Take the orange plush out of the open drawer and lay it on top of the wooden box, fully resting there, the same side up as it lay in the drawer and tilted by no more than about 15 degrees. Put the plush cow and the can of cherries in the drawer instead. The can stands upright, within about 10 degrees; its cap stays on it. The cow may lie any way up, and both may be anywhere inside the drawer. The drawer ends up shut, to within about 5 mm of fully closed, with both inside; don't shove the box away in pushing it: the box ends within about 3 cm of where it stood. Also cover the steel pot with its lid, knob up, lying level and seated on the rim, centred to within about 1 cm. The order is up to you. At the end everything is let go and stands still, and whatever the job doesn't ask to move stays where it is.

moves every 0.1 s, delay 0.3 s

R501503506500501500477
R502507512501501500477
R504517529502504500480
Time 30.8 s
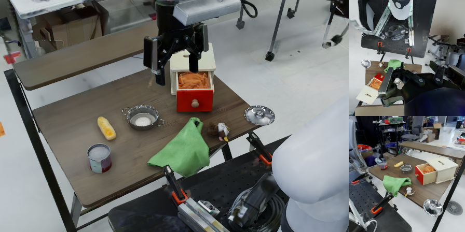C542 R502641428504597477425488435088e573542355

R506526546503506500490
R510536564504510499500
R512543576505512499500
R512546584506514498500
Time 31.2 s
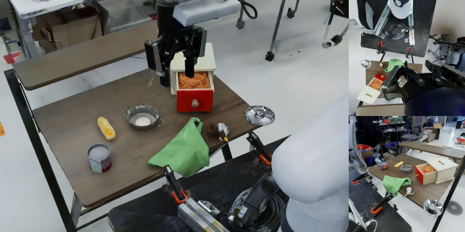C542 R502642430503597477424488436065e572542356

R510547587506516498500
R509546588507518497500
R508546588507520497500
R508546588508520497500
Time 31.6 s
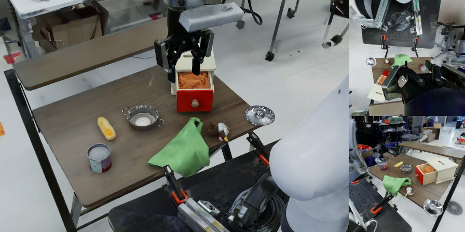C542 R506655451500599483416491446064e565542369

R508546589508521497500
R508547589508520497500
R508547589508520498500
R509548590507519498500
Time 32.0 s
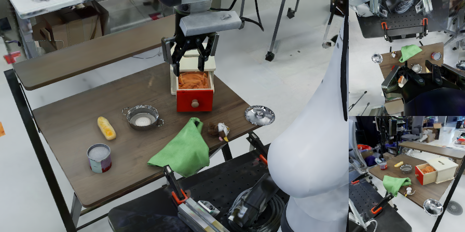C542 R509667471498599489408494461064e557544385

R509548590507518498500
R509550589506516498500
R507552586506514498500
R504556570504510498500
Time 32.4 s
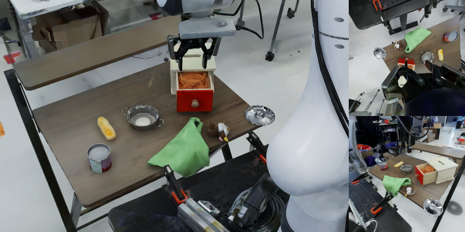C542 R512682498498600498402498482064e550553405

R502558555503507499500
R499549537502504500500
R497538525502503500500
R496520517501503501500
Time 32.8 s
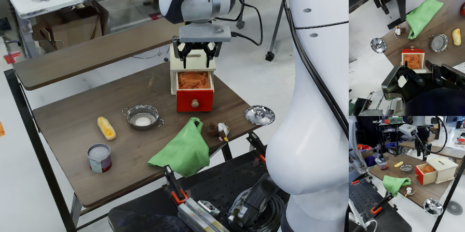C542 R516697518500600503400500493064e545566421

R495507513501503501500
R496499511501502501500
R497497509
R497498507
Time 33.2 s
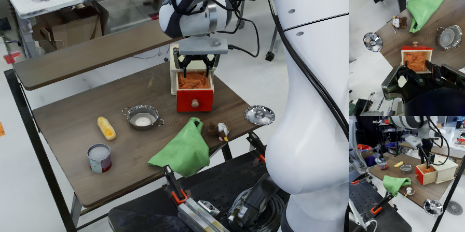C542 R516709523501600503400501495064e542575429

R498499505
R499500504
R499501502
hold
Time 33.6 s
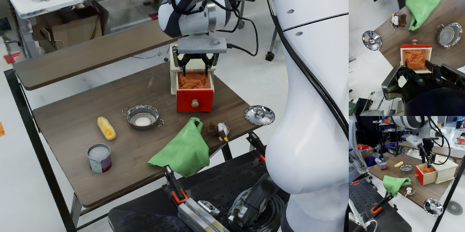C542 R516709525501600504400501495064e542576429

hold
hold
hold
hold
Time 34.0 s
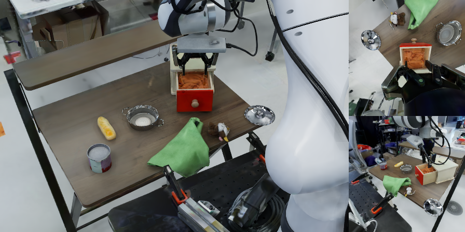C542 R515709526500600505400501496064e542576430

hold
hold
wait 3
R500504500
R499510500
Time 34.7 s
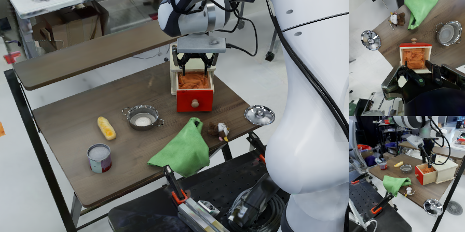C542 R515709526500600504400501497064e542577430

R499520501
R499529502
R498535503
R497538505
R497533506503500501500
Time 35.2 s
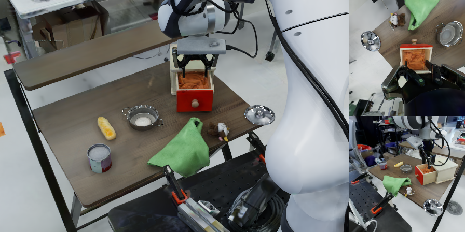C542 R516711525501600503400501497064e542578431

R497527506504500502500
R497516506504500502500
R497508506504500502500
R497503507503499501500
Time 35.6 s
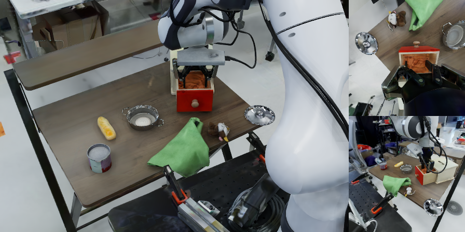C542 R516721524502600501400502497064e540583433

R497501507503499501500
R497501506503499501500
R497502505503499501500
R498503504503499501460
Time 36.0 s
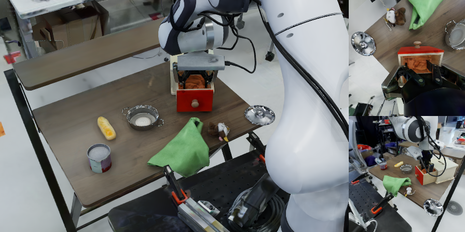C542 R516724524501600502400501497064e540585434

R499503502502499501460
R500502500501499500460
R500502499500499500460
R501502498500499500460
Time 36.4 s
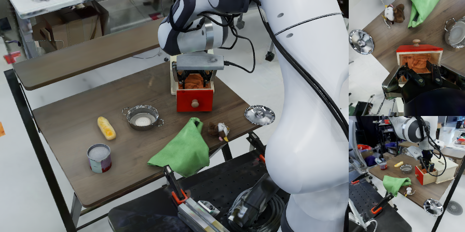C542 R515724526500600504400501497058e540585435

R501502498500499500460
R501501498500499500460
R501501498
R501501498
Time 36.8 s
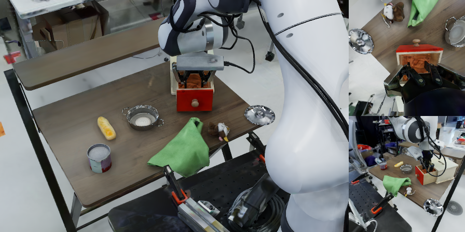C542 R515724526500600505400500497049e540585435

R501500498
R501500498
R501499493
R501498488
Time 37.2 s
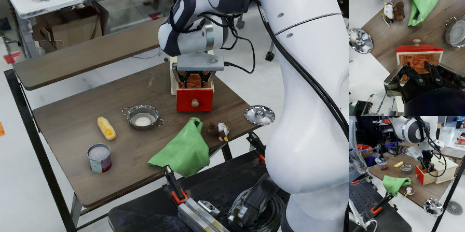C542 R515724526500600505400500497049e540585435

R501495482
R502492477
R502483479
R502474483
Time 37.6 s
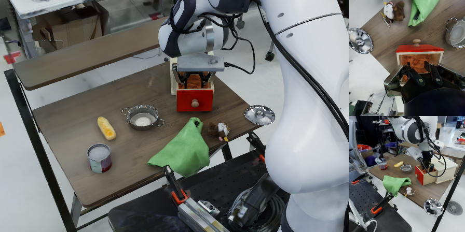C542 R515724525500600506400500496049e540585435

R502462488
R501453491
R502440491
R503432489
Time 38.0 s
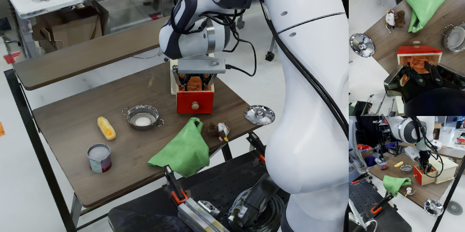C542 R515723522500600505400500496049e541582433

R504426489
R506424490498501498490
R507436502498501497490
R507449514498501497490
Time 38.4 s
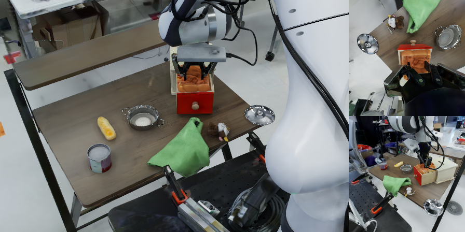C542 R514712522498600506400498496049e542575429

R506471535498501497490
R504487554498500497490
R502499568498500497490
R501507577498500497490
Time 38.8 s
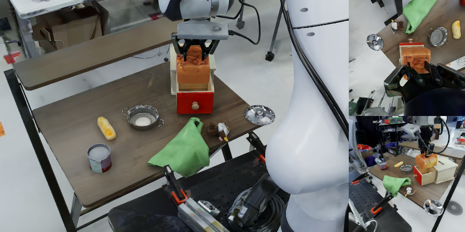C542 R514694523497600506400497497049e545568423

R499515568498500497490
R497518557499500497490
R496518539
R496516525
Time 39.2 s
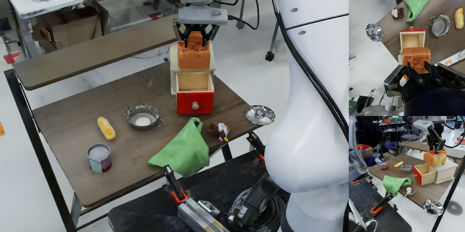C542 R515692539498600506400498497049e544576430

R497506515
R498499510
R499499506
R500499505
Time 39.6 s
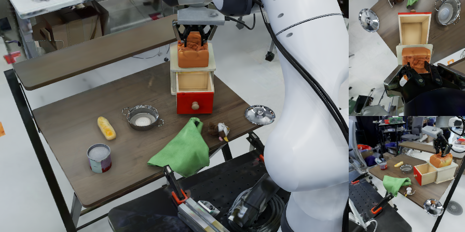C542 R515700549499600506400499497049e543589437

R500498504
R500498503
R501498503
R501498503
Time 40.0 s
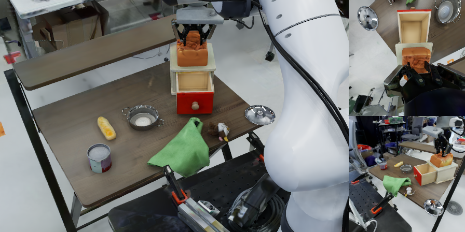C542 R514700550499600506400499496049e543590438

R501498502
R501498501
hold
hold
